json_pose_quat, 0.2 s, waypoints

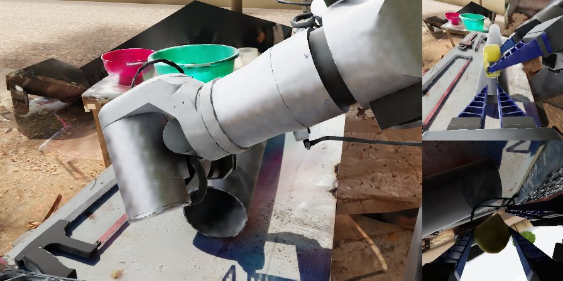R 392 178 174, 62 36 -70, -9 92 39, 79. L 383 235 148, 9 -89 -44, -97 -18 16, 23. Camera 154 819 472, 33 -85 -41, -93 -36 0
{"right": {"position": [0.392, 0.178, 0.174], "rotation": [0.329, 0.022, 0.922, 0.204], "gripper": 0.079}, "left": {"position": [0.383, 0.235, 0.148], "rotation": [0.390, 0.679, -0.507, 0.360], "gripper": 0.023}}

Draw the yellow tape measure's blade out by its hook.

{"right": {"position": [0.392, 0.179, 0.176], "rotation": [0.330, 0.023, 0.921, 0.205], "gripper": 0.039}, "left": {"position": [0.382, 0.234, 0.147], "rotation": [0.390, 0.680, -0.507, 0.358], "gripper": 0.022}}
